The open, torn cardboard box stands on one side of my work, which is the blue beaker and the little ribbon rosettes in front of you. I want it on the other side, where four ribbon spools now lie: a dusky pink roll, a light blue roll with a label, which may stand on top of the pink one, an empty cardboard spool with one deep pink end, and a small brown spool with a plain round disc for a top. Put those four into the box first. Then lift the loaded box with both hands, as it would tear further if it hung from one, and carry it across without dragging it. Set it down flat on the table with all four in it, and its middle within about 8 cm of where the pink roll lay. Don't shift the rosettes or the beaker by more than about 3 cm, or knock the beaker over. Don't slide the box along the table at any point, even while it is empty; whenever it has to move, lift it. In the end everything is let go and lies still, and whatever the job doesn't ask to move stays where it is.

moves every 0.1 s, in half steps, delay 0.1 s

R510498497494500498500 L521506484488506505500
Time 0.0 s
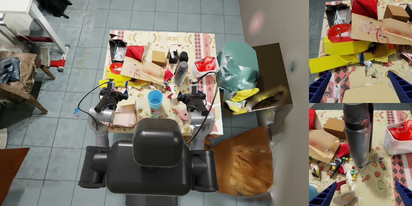C572 R557758357493558581600500509104e562754252 L446760361515558580598499482103e429755256

R518498495490500499500 L540514469479514508500
R526494494488500499500e563482531 L554508466477518510500e462482551
R529494492484500499500e577476534 L553512464473518510500e454478560
R531494492484498495500 L555512464473520512500
R530494494484500497500 L555514462473518510500
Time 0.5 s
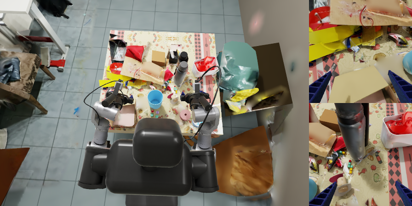C572 R562757354493567574600500510104e572751259 L456764353519575564595501470103e423751266

R530494494484500497500e557468532 L555514462475518510500e457458572
R530492494486500497500e568462527 L557514461475518510500e416428587
R531496492484500495500 L545516464475518514500
R527496492484500497500 L549514464475518512500
R530492494484500499500e550460522 L551516464487518507500e488458547
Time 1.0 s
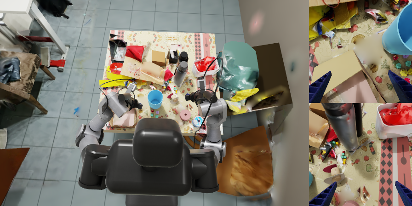C572 R569756352494577563599499510104e584743267 L471768342521589540589499455103e415740284

R532494494484500499500e569446515 L550514466500520502500
R533496491484500495500 L555516460504520498500
R529496492484498497500 L557514461504520496500e494494504
R527496492484498497500 L557516459504520496500e491486509
R529496492484500497500e547444508 L553514462506520498500
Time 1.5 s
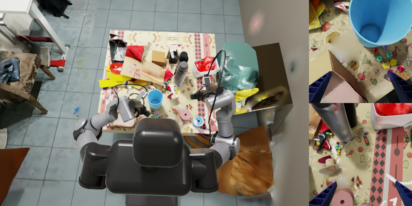C572 R576755350494586551599500512104e596732271 L485772332527590535580499441103e414736289

R529496490484500497500e541444509 L555514460504520496500
R531496492484500497500 L559514459504520496500e509496509
R529496492484500497500 L557516459504518496500e509492513
R529496490484500497500e527448510 L553514462504520496500
R529496490484500497500e527446510 L555514462504520496500
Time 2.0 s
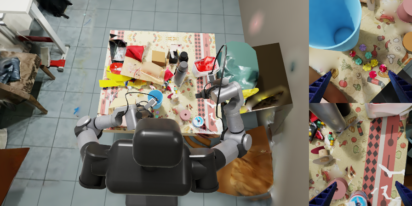C572 R583753347495592538599500512104e604720274 L499776322536587533569499428103e416735291

R529496492484500497500 L557514463504520496500
R529496492484500497500 L559516463504522496500
R529494490482500497500e513452513 L558516467504522496500e525502510
R529494490482500497500e513448513 L560516467504524496500e525500510
R529496492484500497500 L560516471506526496500
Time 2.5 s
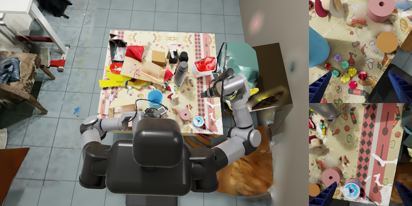C572 R590752344497597523599500513104e609708277 L514780313546585528554499416103e422738291

R529496492484500497500 L562518475506524494500
R529494490484500497500e505454514 L563520481505522492500
R531494490484500497500 L563520491505518488500
R531496492484500497500 L564518501507512483500
R529496490482502497500 L558518520507512481500
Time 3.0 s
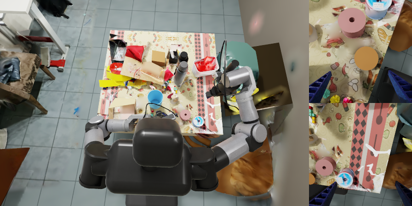C572 R597751342499600509599500514104e609698281 L530784309558578522536500407103e428739291

R531494490482502497500 L551518532506514479500
R527494490486500497500 L539516543507510481500e498504494
R523494492488500497500 L529514540505508484500
R519496492490500499500 L526510530503506486500
R514498495494502498500 L514508519502504494500
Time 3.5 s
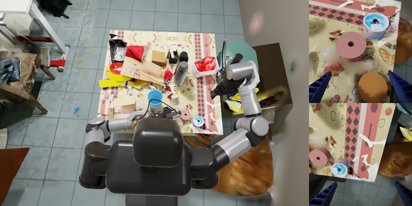C572 R603750340501600495599500515104e608690285 L542787316573565519526500403103e428741290

R510498497 L511508513
R506498498496500500500e498476502 L517508511502502498500
R508498495e498472504 L517508509
R512498497496502496500 L513508507500502498500
R506500500 L512506505
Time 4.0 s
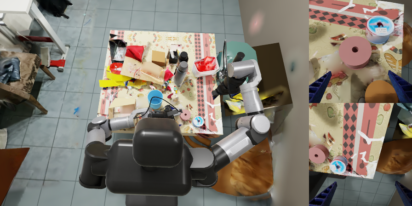C572 R606749339501600492599500514104e607686286 L546789320575563519524500403103e430740291

R502500500 L510506505
R504500498e500478500 L510504503500502498500
R504500498498500500500e498474500 L510504505
R510498497 L508506505502500498500
R504500500 L506502502
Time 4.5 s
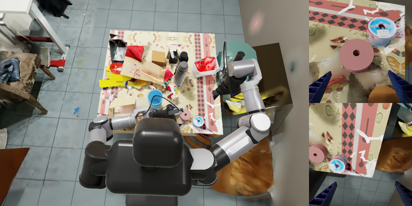C572 R606749339501600490599500514104e606683287 L548790321576562518523500403103e432740292

R502500500
hold
hold
L515508509
L527516518
L535524517
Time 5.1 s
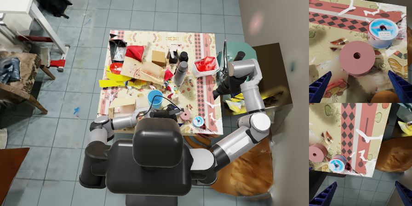C572 R606749339501599490599500514104e606683287 L551792322577561518523500403103e435740292

L539532513
L533530509
L525524508e531488512
L512512505498502500460e517488513
L504502502500502500460
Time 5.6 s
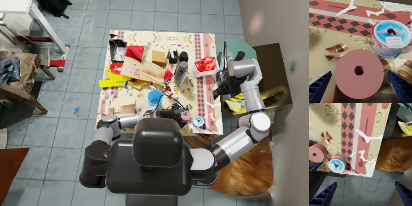C572 R607749339501599490599500514104e606683287 L559798325577561518523500403096e444740294

L500498504500500500472
L502498500500500500489
L502500500500500500490
L500500500500500500490
L498476500
L496452498
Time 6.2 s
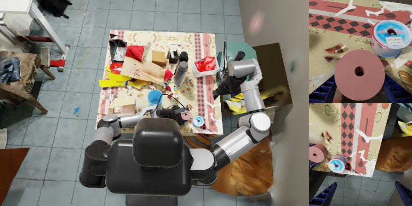C572 R607749339501599490599500514104e606683287 L559798325577562517522500402072e444739294

L484428501
L472420500
L482450501
L498482498
hold
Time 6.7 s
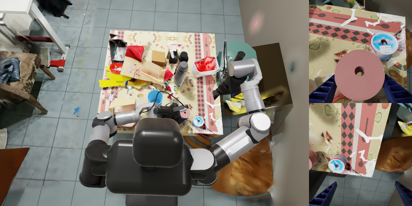C572 R607749339501599490599500514104e607682286 L555784325577561517522500402072e437736297

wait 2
R496504494504498502500 L475492492500496500490
R493510487508498501500 L453484484500494500490
R488516481512498501500 L442478482500494500490
R484518481514496503500 L440474483500494500490
R484516479514496503500e528474446 L438476483500494498490
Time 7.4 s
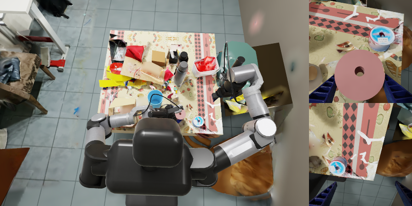C572 R605752337500600497599500514104e611681279 L545781322576562520526500403072e429737294

R484516479514496503500e524470446 L440478483500494498490
R486520475514496503500 L439480485500492500490
R484520475514498503500 L437478487500492500490
R486518475512498503500 L435480489500490500490
R484518477514496503500 L435482491502486500490
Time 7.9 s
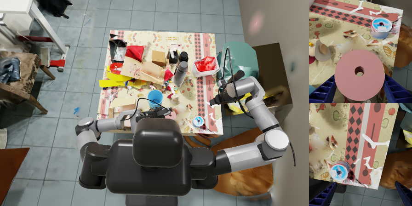C572 R602756332497599512599501516104e616674266 L528776318574562525533499406072e414737288

R484518475514496503500 L437484491502484498490e450506448
R484520471512496503500 L435486491500484498490e452502446
R484520473512498503500 L433488495500484500490
R484520473512498503500 L432488499500484500490
R484520473512496503500 L432490501500484500490
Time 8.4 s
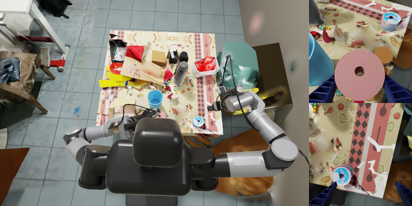C572 R598760327494596526598502518104e617666254 L511773317570562536546500411072e400735276

R484522473512496503500 L434490503500484500490
R484522473512498503500 L434492505500482498490
R484520473512498503500 L432494507502482498490e459478441
R484520473512498503500 L432496507500482500490
R482520471512498503500 L433498509500480500490
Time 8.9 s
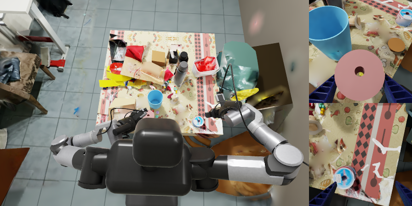C572 R595764323491591539598501520104e615659247 L493772318563562547560499420072e389729263

R482520471512496503500 L433498513502480500490
R482520471512496505500 L433502513500480500490
R482522471512498505500 L433502517500478500490
R482522471512498503500 L433504519500478500490
R480520473514498505500 L435508521500476502490
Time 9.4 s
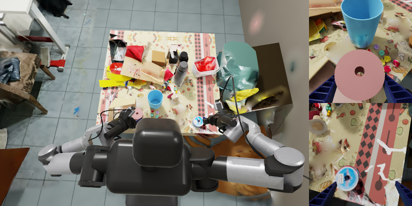C572 R592768317488585551597500522104e614656243 L475772322553562558574499433072e381722251

R480518475514498505500 L438510525500476502490
R480518475514498505500 L438514527500476500490
R478518476514498505500 L436518529502474500490e509510457
R480520477512498505500 L453538520500482500490e515522461
R481520481514498505500 L471554512500490500490
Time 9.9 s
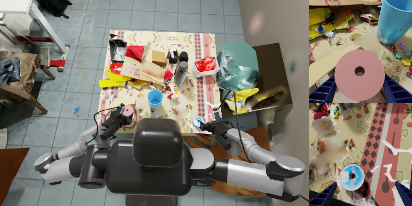C572 R588773312485576563597500524104e616662237 L460776328540562568586499450072e381721242

R481522481514496505500 L485564507
R478526478516496505500 L496570500
R478528480514496505500e511526543 L500562506
R480530479506498504500 L501550516
R485526487 L502530530
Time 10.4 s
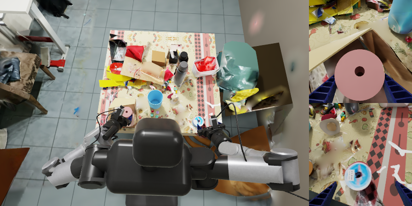C572 R585778309481568571597500526104e618666244 L457792330538562569588499452072e386728238

R485526489 L505518534
R485528493 L504508522
R486528495 L503504508
R488524497 L502502502500502500514
R492520497 L502498500500502500507
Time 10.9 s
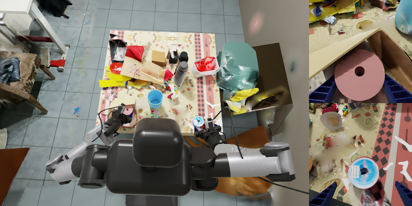C572 R581784307481567572597499526104e619673249 L458795334538562569588500452074e388730241

R496512498 L491484487
R498504498 L484472471
Re501504488 L482462469
Re501504486 L486458477
L493470489
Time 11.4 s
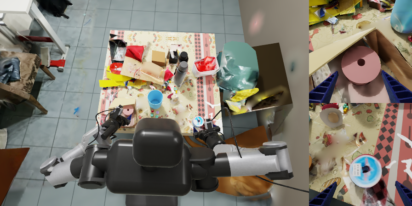C572 R581786306481568571597500526104e620675251 L455789330538562569588500452079e384725238

L498474498
L498472502
L498470504
L500476504
L500480504e498498500
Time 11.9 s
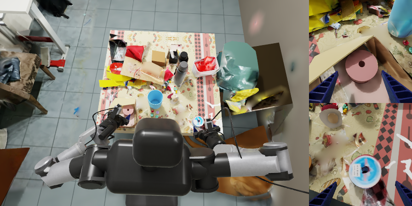C572 R581786307481567571597500526104e620675250 L454783329538562569588500452079e382720238

L500484504
L500486504
L500488502
L500486502
L500486502
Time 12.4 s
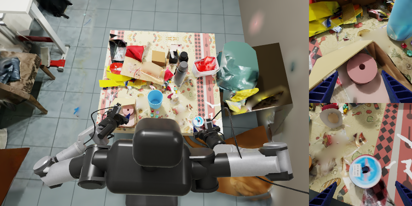C572 R580786307481567571597500526104e620675250 L454779329538562569588500452079e381719239

L500490502
L500496502
hold
hold
R497516514
R492532529
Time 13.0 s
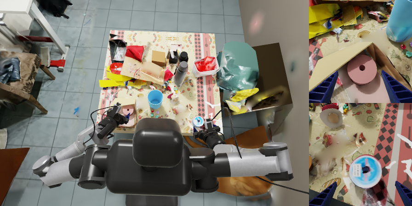C572 R580787307481568571597500526104e620676250 L454778330538562569588500452079e380719239

R491536539502498502500
R493534539
R496528532
R494522527
R499512516502500500460e500520500
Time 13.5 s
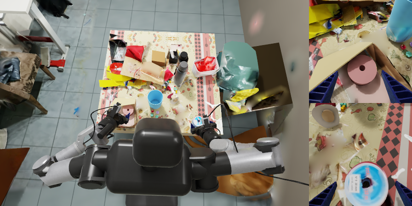C572 R578795315480567571596501526104e620685255 L454778330538562569588500452079e380719239

R500504506502500500460e502510494
R502502500500500500471
R500502502500500500490
R500502502500500500491
R502500502500500500491
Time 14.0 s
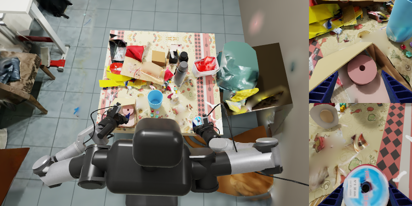C572 R578796316480567572596501527071e620686255 L454778330538562569588500452079e380719239

R498478500
R496454500
R478432504
R466422505
R472450502
R486482503
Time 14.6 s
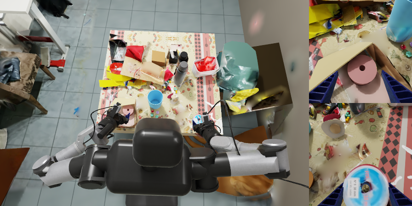C572 R575783316480567571596500526071e620677252 L454778330538562569588500452079e380719239

hold
hold
hold
R472492502502492500490 L494500500498498498460
R448486504502482500490 L488500501496496498460
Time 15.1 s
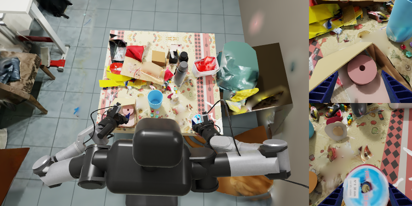C572 R573782316479567572596500528071e620676252 L454778330538562569588499452072e380718239

R430482503500476502490 L482500501496496498463
R428480506500474500490 L480500500496494498482
R426480506500474502490 L478500500496494498493
R426480506500474502490 L480500498496494498500
R428482506500474502490 L480500500496496498500
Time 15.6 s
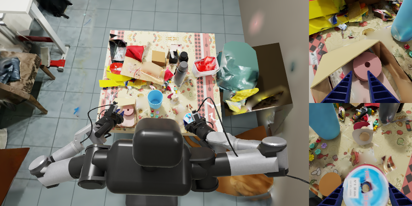C572 R557778317465567565588500548071e620677255 L450778330536564568590496456029e379715239

R426482506500474502490 L480500498494496496500
R428484506502474502490 L478500500496494498500
R426484504502474502490 L480500500496494498500
R428488502500478500490 L480500500494494496500
R426486502500482502490 L478500500496496498500
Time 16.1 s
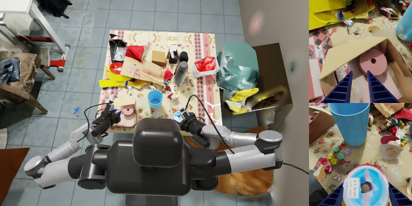C572 R539774318451567556575499566071e618681262 L445777329534567566592491461029e377710239

R428488502500484502490 L478500500496496498500
R430490501500486500490 L480502498494494496500
R428490502500486500490e480532548 L478500500496494498500
R428490502500484500490e478532548 L478500500496494498500
R428488506500486502490 L480500500496494498500
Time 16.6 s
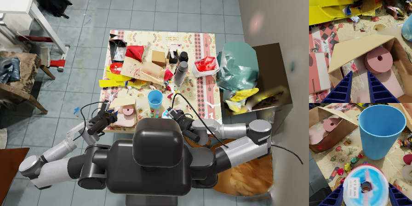C572 R520772319443567548565500576071e613687275 L440777329533569565593488466028e375704239

R431492509500486500490 L480500500496496498500
R430494507502486500490 L480500500494496496500
R432494507502486500490 L478500500494494498500
R432494505500484500490 L478500500496494498500e498486496
R431494509502484500490 L478502500496494498500
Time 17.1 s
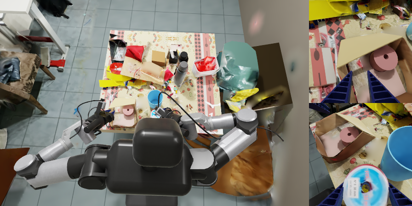C572 R502770319437567540554500584071e604692289 L435777329531571563594484471028e374699240

R430498507502484500490e451518544 L478502500496494498500
R432498507500484500490e451516540 L480500500496496496500
R431496509500484500490 L478500500494496498500
R429496510502484500490 L476500500494494498500
R430500507502488500490 L480500500496494498500
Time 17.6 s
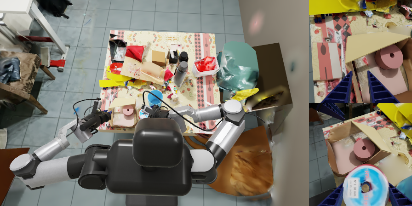C572 R483769321432567530540500591071e590695301 L430777329530574560595481476028e373693241

R432502507500490500490 L478500500496494498500
R432504507500492500490 L480500500496494496500
R433504509 L478500500496496498500
R432504507 L478500498494496498500
R430504507500498500490e439524515 L478500500494494498500
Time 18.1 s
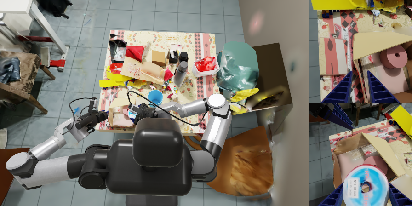C572 R465770322430567525534500594071e574696309 L425777328529576558596477482028e373688242

R430506507500496500490e439524511 L478502500496494498500e500484502
R431508509 L478500500496494498500
R433508509500498500490 L478500500496496498500
R433508509500496500490 L480500500496496498500
R437516509 L478502498496494498500
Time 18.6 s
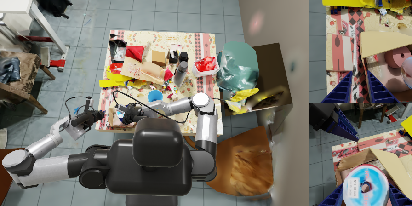C572 R447772323429567523531500595071e558701312 L419777328528578556596474488028e373682244

R442528508502496500490 L478500500496494498500
R468550504 L478500500494496498500
R488564505e485554483 L478500500496496498500
R500572500e494560480 L476500500496496498500
R500566500 L478500500496494498500
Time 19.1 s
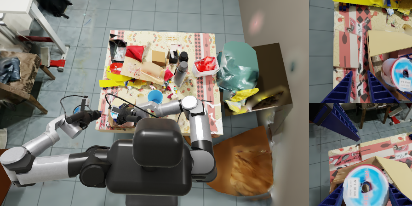C572 R438782324428566522528499596071e548708310 L414777328527580554596472494028e373677246

R502556504 L476500502496494498500
R504548504 L478500498494494498500
R502526502 L478500500496496498500
R502512500 L480500500496496498500
R500502500500500500514 L480500502
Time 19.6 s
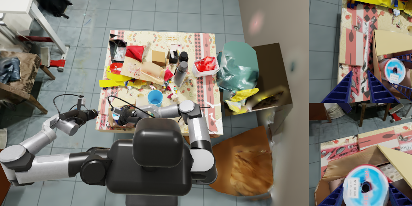C572 R438792324429567522529500596071e547715307 L410777327527582551595469500028e374674247

R502502498500500500508 L484500501498498500500
R516482495 L490502499
R526464494 L494500498
R516470499
R504472500
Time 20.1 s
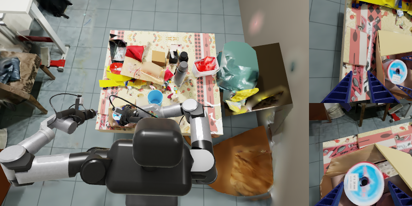C572 R441789324429567522529499596079e550713308 L407777328526582550595469501028e374673247

R502470504
R500466506
R502474504
R502480504e506496502
R500484504e506498500
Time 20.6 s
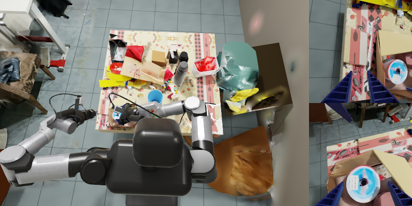C572 R442782324429567522529499596079e552709310 L407777327526582550595469501028e374673247

R500486502
R502486502
R502486504
R500488502
R500490502
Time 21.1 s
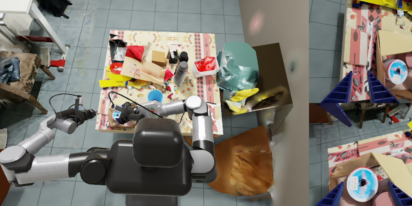C572 R442779325429567522529500596079e553708310 L407777327526582550595469501028e374673247

R500496502
hold
hold
hold
R526498500498506496473
R552498498494510494473
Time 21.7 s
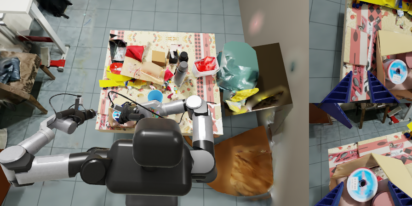C572 R443778325429567522530500596073e554707311 L407777327526582550595469501028e374673247

R563498491492512495485
R565498489491512493500
R565496489493512492500
R565496491493514492500e545500490
R565498491491514491500e543502489
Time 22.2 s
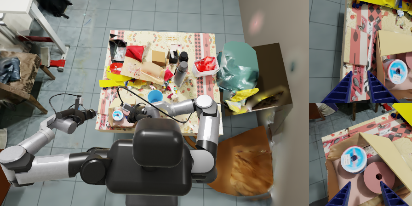C572 R460777324437573526541503591053e565704310 L407777327526582550595469501028e374673247

R565498491489514491500
R566496493491514493500
R565496491491516491500
R565496491489516489500
R564494493491516491500
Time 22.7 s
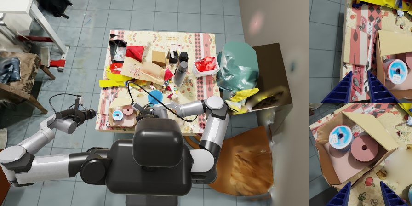C572 R477777322448581527554507584053e575702308 L407777327526582550595469501028e374673247

R566494497493514492500e543494483
R566496493494510494500e548496478
R568496495496508494500
R566494495496508494500
R566494495494510494500
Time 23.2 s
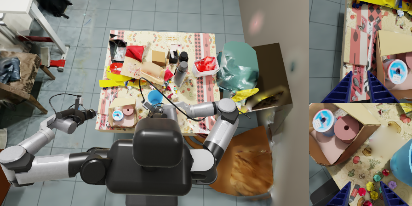C572 R495776322456586527563508577053e586698303 L407777327526582550595469501028e374673247

R566494497494510494500
R564494503493512492500
R563494509493512492500
R562496523493512492500e528490478
R559500534493514492500e523494480
